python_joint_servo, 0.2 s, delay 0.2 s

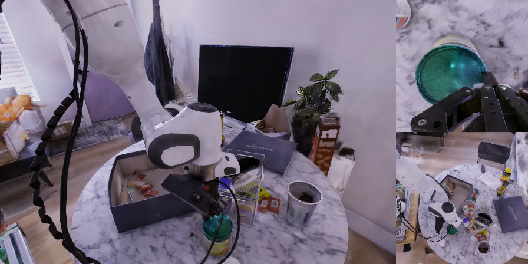R joints -9 22 -9 -139 12 162 -30, 451 -174 84, -1 0 -100, 0 100 0, 3. Camera 140 -434 571, 67 59 -45, 65 -76 -4
arm.servo_j([-0.165, 0.385, -0.165, -2.423, 0.209, 2.819, -0.528])
arm.gripper.move(0.003)

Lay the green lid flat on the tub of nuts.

arm.servo_j([-0.164, 0.376, -0.166, -2.430, 0.203, 2.817, -0.523])
arm.gripper.move(0.000)
